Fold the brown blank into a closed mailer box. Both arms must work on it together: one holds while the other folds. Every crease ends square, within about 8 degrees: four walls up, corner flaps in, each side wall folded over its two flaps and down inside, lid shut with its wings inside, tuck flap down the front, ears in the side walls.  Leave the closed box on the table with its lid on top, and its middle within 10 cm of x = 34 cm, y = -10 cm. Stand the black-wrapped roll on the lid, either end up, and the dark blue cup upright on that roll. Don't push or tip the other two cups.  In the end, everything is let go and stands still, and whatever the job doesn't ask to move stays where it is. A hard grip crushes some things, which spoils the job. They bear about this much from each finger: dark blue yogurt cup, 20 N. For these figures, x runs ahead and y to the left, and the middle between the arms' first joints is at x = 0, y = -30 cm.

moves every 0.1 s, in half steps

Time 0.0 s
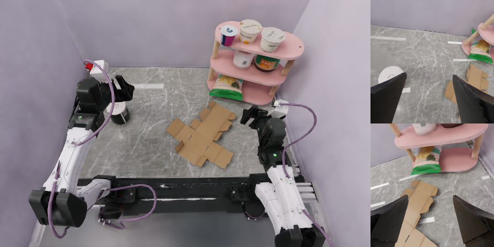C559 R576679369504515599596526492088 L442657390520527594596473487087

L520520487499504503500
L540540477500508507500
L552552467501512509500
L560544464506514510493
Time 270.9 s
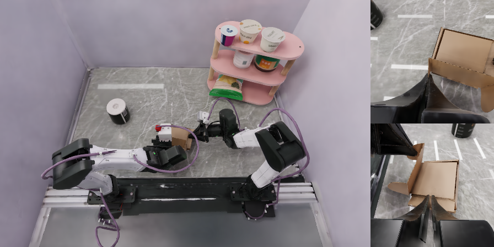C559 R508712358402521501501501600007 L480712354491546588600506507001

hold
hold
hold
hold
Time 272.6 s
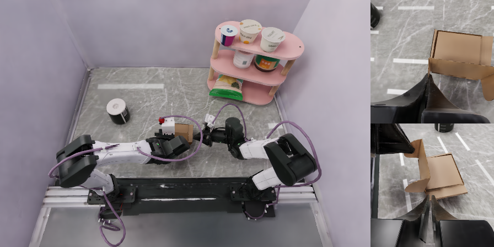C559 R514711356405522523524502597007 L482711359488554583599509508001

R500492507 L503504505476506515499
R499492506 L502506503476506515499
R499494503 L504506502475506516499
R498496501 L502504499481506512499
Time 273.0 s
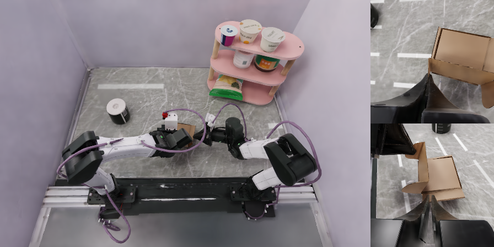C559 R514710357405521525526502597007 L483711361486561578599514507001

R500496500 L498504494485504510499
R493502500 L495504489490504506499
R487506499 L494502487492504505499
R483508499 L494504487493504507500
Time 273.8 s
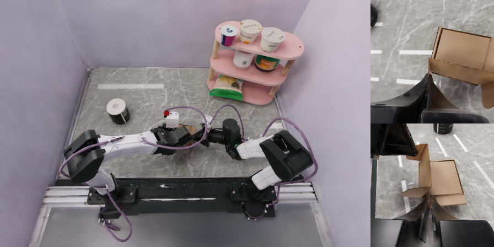C559 R511712356405521524525501597007 L483711361486564575599517505001

R490506504 L494504494
R494504506
R497500507
R499500506
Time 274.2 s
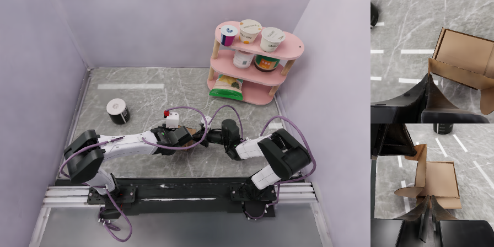C559 R510712357405520524525501597007 L483712360485565575598518504001

R498502504
R498502504
R498502504
hold
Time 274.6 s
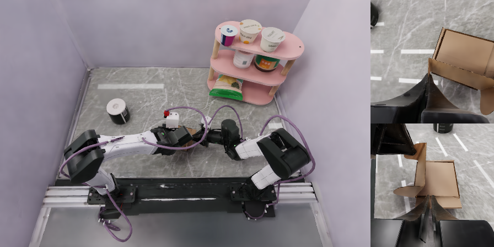C559 R510713357405521524525501597007 L483712360485565575598518504001

R498496504
R498494504
R498494504
R498494504
R498494504
R499496503
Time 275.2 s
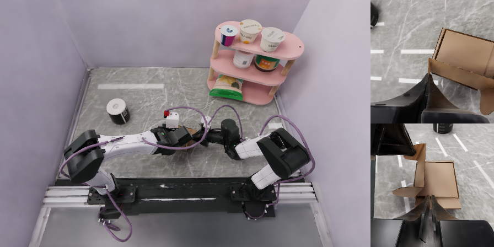C559 R510713357405521524525501597007 L483712360485565575598518504001

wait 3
R501512497 L499502503
R500522496 L499504503
R501524494 L499504503
R502528492 L501504502
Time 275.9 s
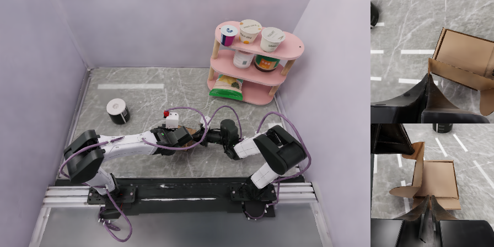C559 R509714358405520525525501597007 L483712360485565575598518504001

R504526491500502500500 L503504501
R506528487 L503504501
R507532486 L504504500
R506526487 L504504500
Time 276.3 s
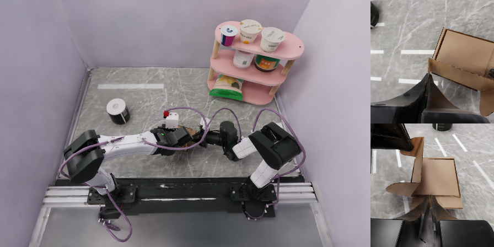C559 R509717358405520525526501597007 L482712360485564575598518505001

R505524490 L504502500
R506524487 L503502501
R506522487 L503502501
R507518486 L503502501
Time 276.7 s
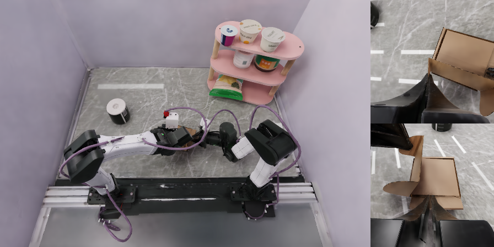C559 R509718358405519526526499597007 L482712361485564575598518504001

R507518486 L504502500
R509518485495500496500 L503502501
R509518485495500496500 L504502500
R509518485495500496500 L503502501
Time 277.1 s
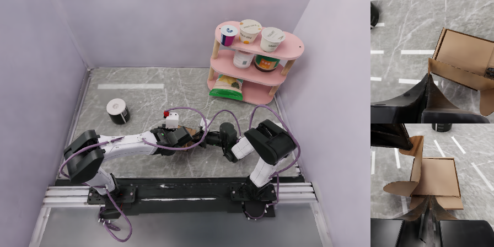C559 R509718358405518526526499597007 L483712360485564575598518504001

R507518486495500496500
R507518488493500497500
R504516491493500497500
R504516491492500495500
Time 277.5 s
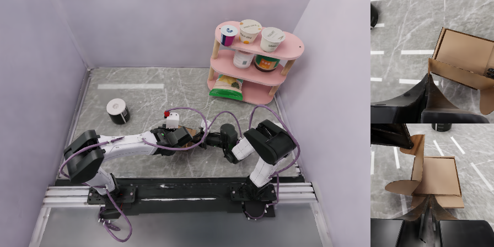C559 R509719357405518526527499596006 L483712360485564575598519503000

R503514493492500495500
R503514493492500495500
R503512493493500497500
R503512493493500497500
R503512493493500497500
R503512493495500496500
R501508494
R501508494
R501508494
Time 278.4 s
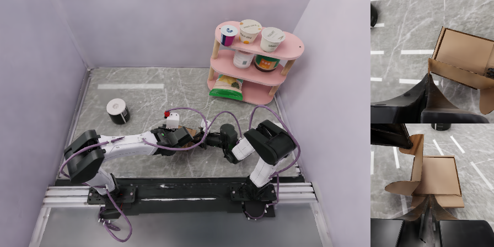C559 R510719357406519527527499596006 L483712360486565575598518503000

R501508494
R501508494
R501508494
R501508494
R501508494
R501508494
R501508494
R501508494 L501490502
R501506494 L500480504497500499500
R501508494 L502472506497502499500
R501508494 L503462508494504499500
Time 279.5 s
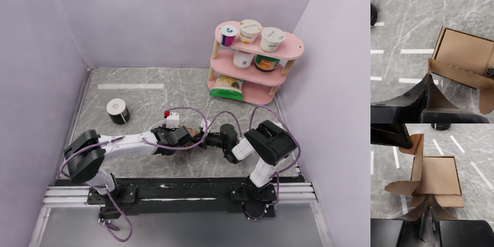C559 R510719357406519527527499596006 L483712360485566574598518503000

R501506494 L502456511494506499500
R501506494 L503448512496510498500
R500506496 L504444514497512495500
R501504497 L505438516498512494500
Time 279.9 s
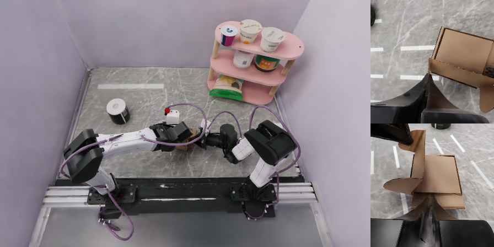C559 R510719357406519527528499596006 L483711361487569571598518500000

L507426522499514491500
L508418528501516490500
L509408537500518488500
L512402545500520486500
